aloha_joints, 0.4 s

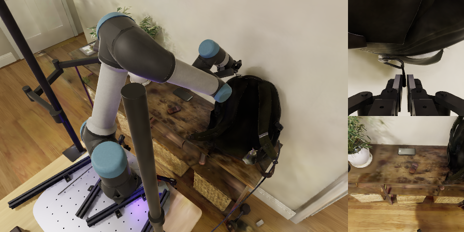R joints -198 -65 105 -176 -89 133, 736 -100 702, 69 -21 -69, -27 81 -52, 6. Camera -146 -414 1378, 50 41 -76, 63 -78 0
[-3.462, -1.131, 1.825, -3.071, -1.558, 2.321, 0.07]

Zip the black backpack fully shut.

[-3.508, -1.122, 1.772, -2.998, -1.476, 2.367, 0.00]
